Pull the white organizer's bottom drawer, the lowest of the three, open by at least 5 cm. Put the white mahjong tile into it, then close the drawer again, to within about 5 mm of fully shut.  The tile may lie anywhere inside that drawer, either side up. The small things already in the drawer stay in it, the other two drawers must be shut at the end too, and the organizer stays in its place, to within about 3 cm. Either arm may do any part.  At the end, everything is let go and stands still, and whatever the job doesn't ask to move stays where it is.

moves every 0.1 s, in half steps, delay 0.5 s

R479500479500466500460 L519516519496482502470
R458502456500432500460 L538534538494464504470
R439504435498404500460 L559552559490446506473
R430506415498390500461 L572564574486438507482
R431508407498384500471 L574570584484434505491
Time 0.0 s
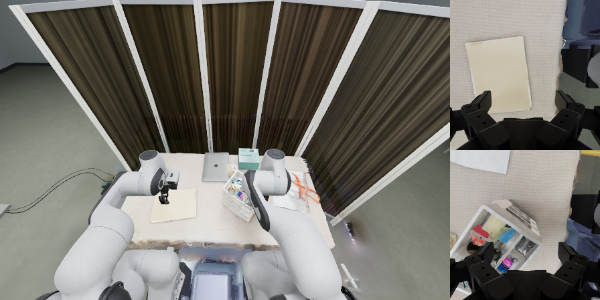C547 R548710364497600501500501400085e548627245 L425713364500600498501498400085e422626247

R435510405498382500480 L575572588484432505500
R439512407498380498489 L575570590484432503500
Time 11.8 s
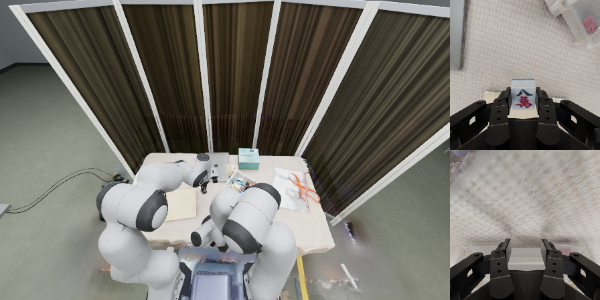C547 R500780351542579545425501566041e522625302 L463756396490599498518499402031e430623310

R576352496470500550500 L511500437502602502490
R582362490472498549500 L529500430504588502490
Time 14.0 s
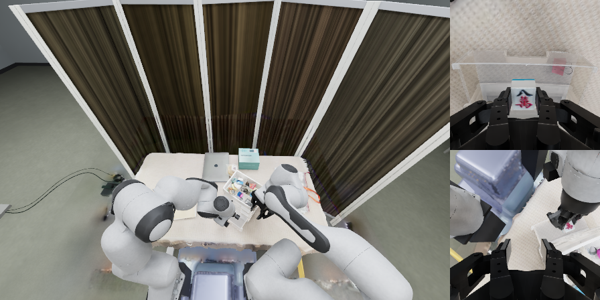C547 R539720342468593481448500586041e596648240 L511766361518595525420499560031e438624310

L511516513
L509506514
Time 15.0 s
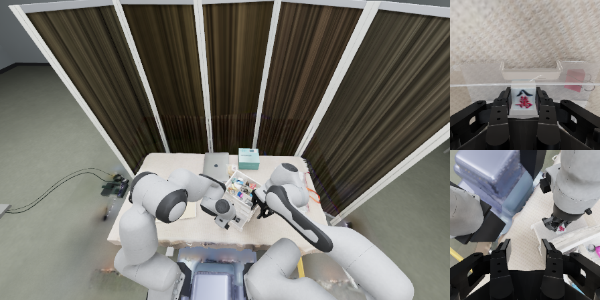C547 R540719343468593481449500586041e599651242 L512779361518596522422500562031e444632323

hold
hold
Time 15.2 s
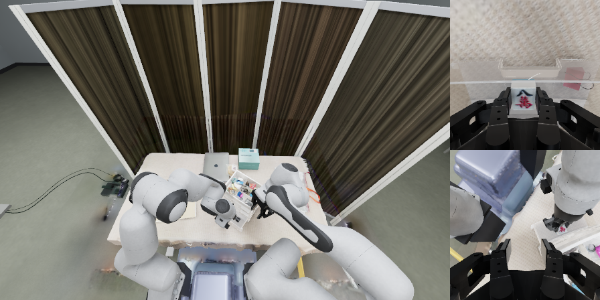C547 R540719343468593481449500586041e599651242 L512779362518596523421500561031e444632323

hold
L498500500500500500540
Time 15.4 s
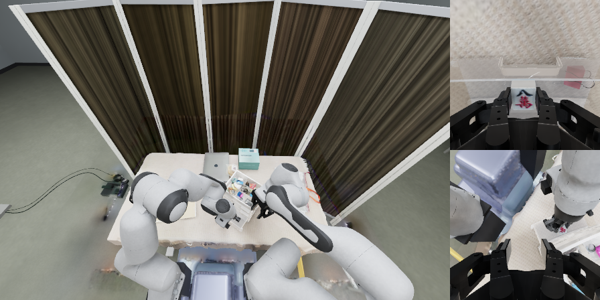C547 R540719343468593481449500586041e599651242 L513779363518596523421500561031e444632323

L498502500500500500540
L494464494500498500540
L491428488502494500540
L464416462504490498539
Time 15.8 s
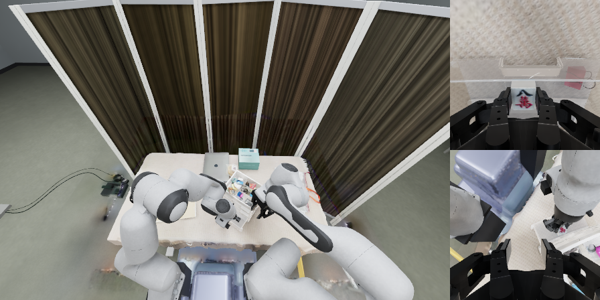C547 R540720343468593481449500586041e599651242 L513779363518596523421500561031e444632323

L431414435508486500530
L397442413510484501521
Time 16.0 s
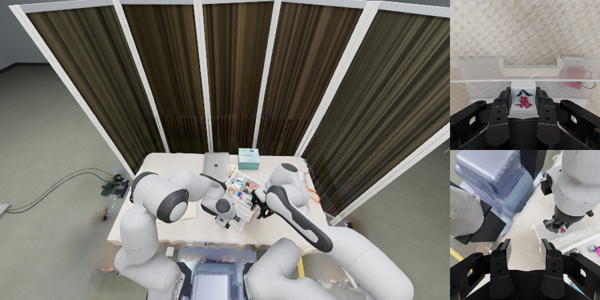C547 R540720342468593481449500586041e599651242 L513779363518596523421500561034e444632323

L385468400508480502513
L406512421508484502500
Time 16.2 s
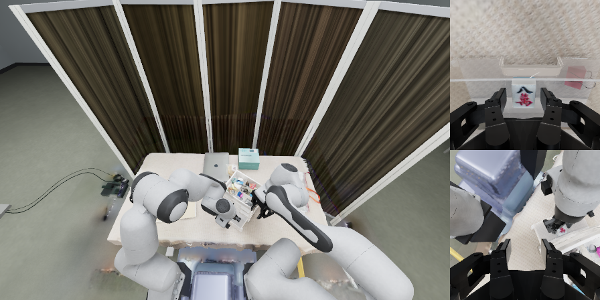C547 R539720342469593481449500586041e599651242 L513779363518596523421500561047e444632323

L433546447506486502500
L473562489508492498500
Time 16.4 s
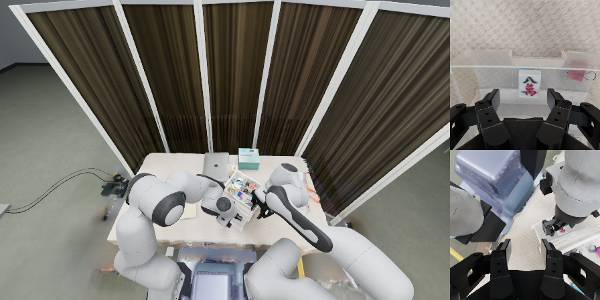C547 R539720342469593481449500586041e599651242 L515774362520596522419503559064e443630320

L505570522508496496500
L539556556514502493500
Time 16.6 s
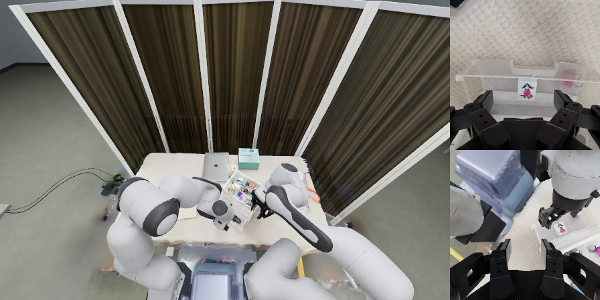C547 R539720342469593481449500586041e599651242 L509769356519595525417502556083e440625311

L562540573515508489500
L572526582519512487500
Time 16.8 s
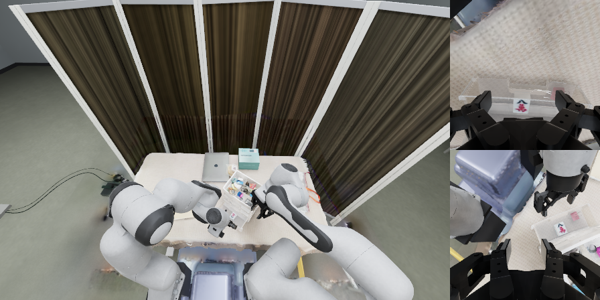C547 R539720342469593481449500586041e599651242 L502769349519594527416501554085e438623306

L574516584519514485500
L566512581519512487500
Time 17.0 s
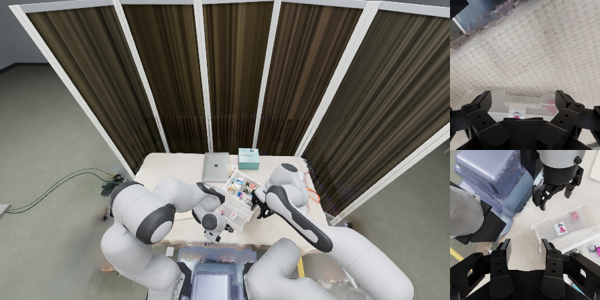C547 R539720342469593481449500586041e599651242 L498773347519594529415500553085e439624308

L560510573517510487500
L549508560512506491500
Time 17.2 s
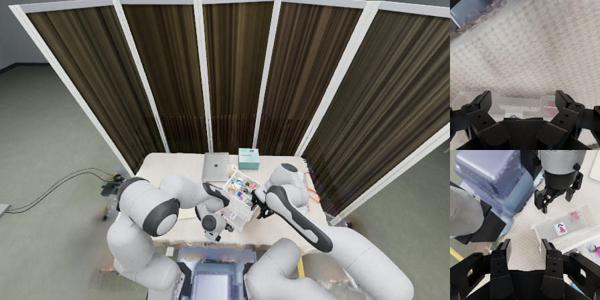C547 R539720342469593481449500586041e599651242 L499776349520593531415500553085e440625312

L540508546508504494500
L534506538506502496500
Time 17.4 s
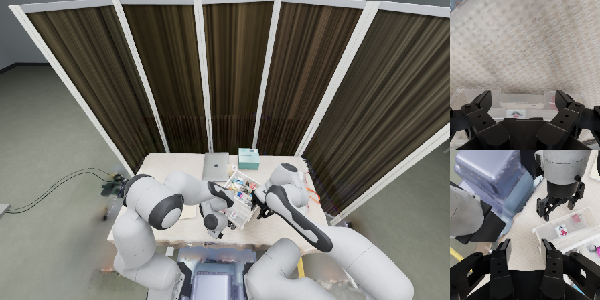C547 R539720342469593481449500586041e599651242 L505778356525590535418500557085e442629318

L530504535
L521502525
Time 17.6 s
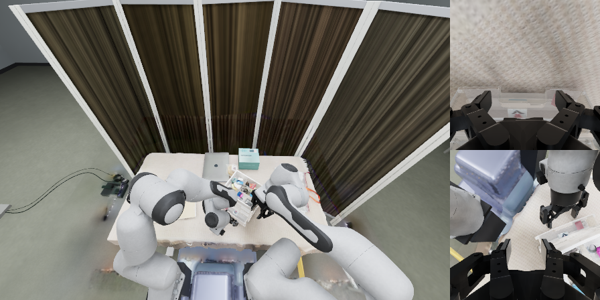C547 R540720342469593481449500586041e599651242 L508778361528588538419500559085e443630321

L513500519
L494492496
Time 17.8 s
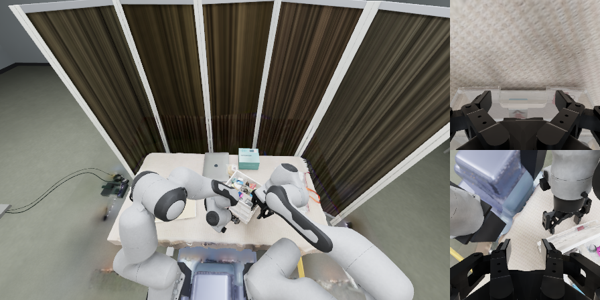C547 R540720342468593481449500586041e599651242 L512779366531586540421501561085e443633325

L479486477
L468464464
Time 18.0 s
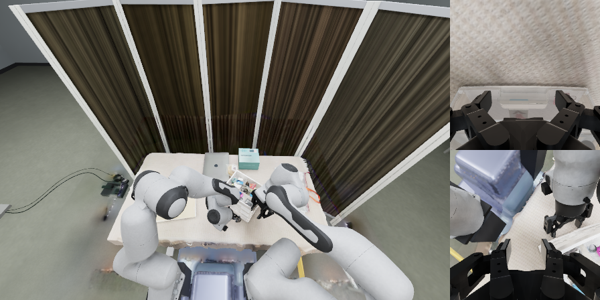C547 R540720342468593481449500586041e599651241 L514779368533586540421501561085e443634327

L460444454
L458428458506498502500
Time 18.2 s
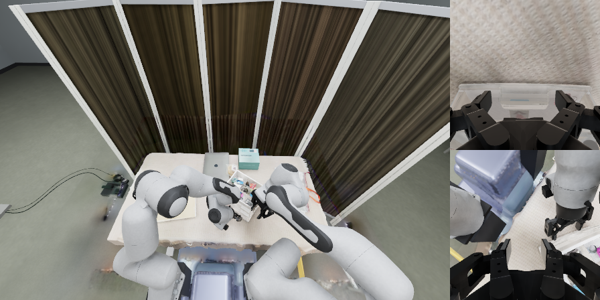C547 R540720342468593481449500586041e599651241 L515779369533585540421502561085e444635328

L460418464506498502500
L467432476506498502500
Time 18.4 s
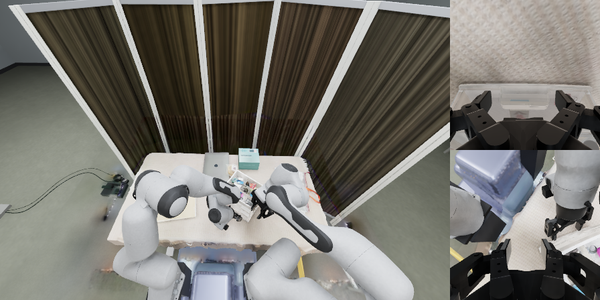C547 R540720342468593481449500586041e599651241 L515779369533585540421502562085e444635328

L473452485506496502500
L480472491506496502500
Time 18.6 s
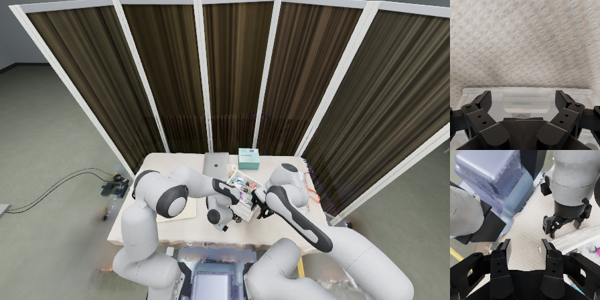C547 R540720342468593481449500586041e599651241 L514779366533586539422502562085e443634327

L484486493504496502500
L486492493
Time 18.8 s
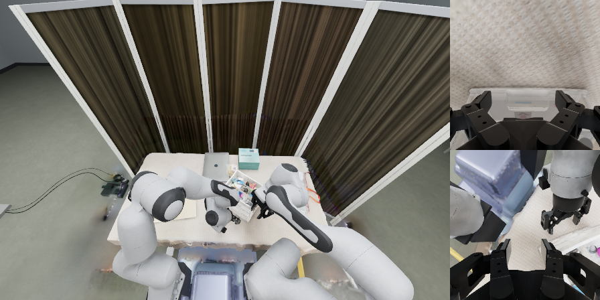C547 R540720342468593481449500586041e599651242 L513776363534586539422503563085e442631323

L488494495
L490492497
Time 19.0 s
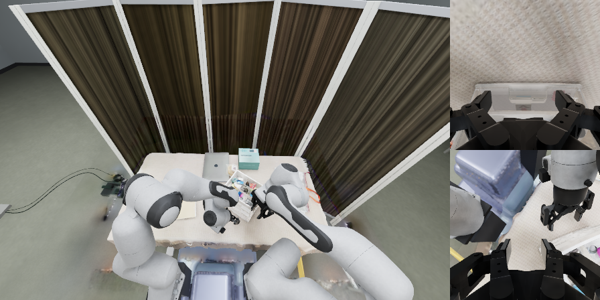C547 R540720342469593481449500586041e599651242 L511771362534585539422502563085e441628318

L492492500
L496494502
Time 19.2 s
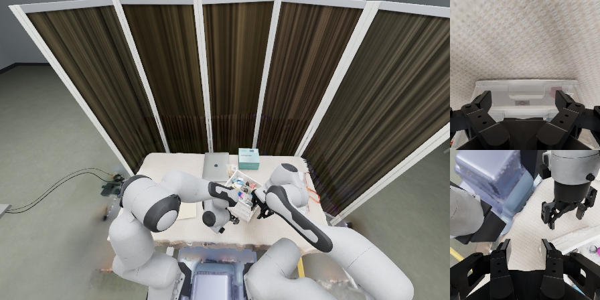C547 R540720342469593481450500586041e599651242 L510769362534585540422501563085e440627315

L498496504
hold
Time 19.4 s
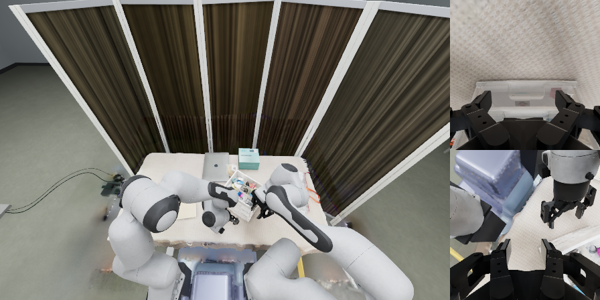C547 R540720342469593481450500586041e599651242 L510769361534585540422501563085e440627315

L500504502
L500504502
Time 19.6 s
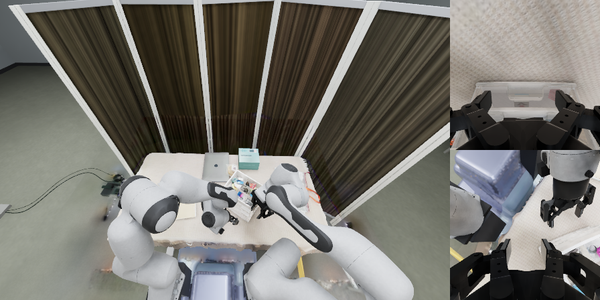C547 R540720343468593481450500586041e599651242 L509769361533585540421502562085e439626314

L502504500
L502504500
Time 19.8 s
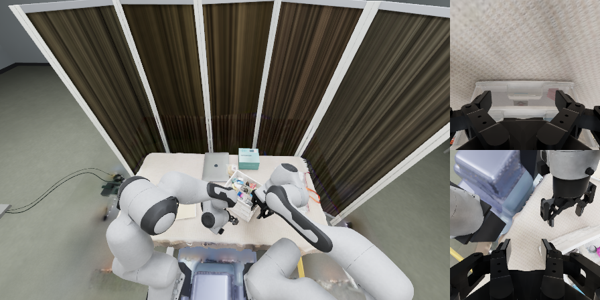C547 R540720343468593481450500586041e599651242 L509768361533585541421501561085e439626313

L502504500
L502504500
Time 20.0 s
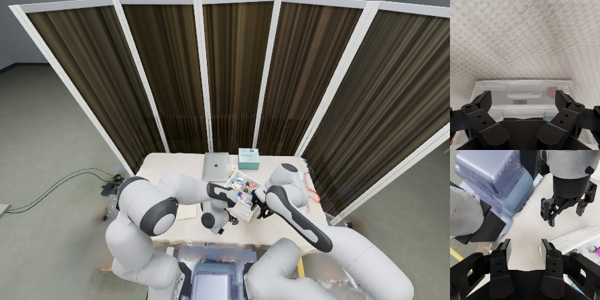C547 R540720343468593481450500586041e599651242 L509768361533585542421500562085e439625313

L502504500
L502504500
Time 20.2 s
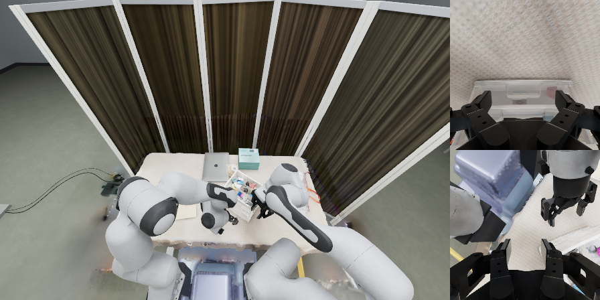C547 R540720343468593481450500586041e599651242 L508768361533585542421500562085e439625313

L502504500
L502504500
L502504500
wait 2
L504498502
L504498504
L504498504
hold
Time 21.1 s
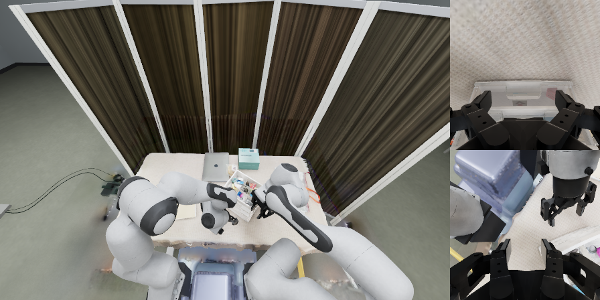C547 R540720343468593481450500586041e599651242 L508768361533585542421500562085e439625313

hold
hold
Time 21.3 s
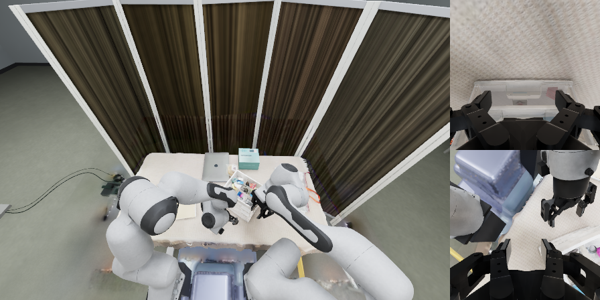C547 R540720343468593481450500586041e599651242 L509768361533585542421500562085e439626313

done
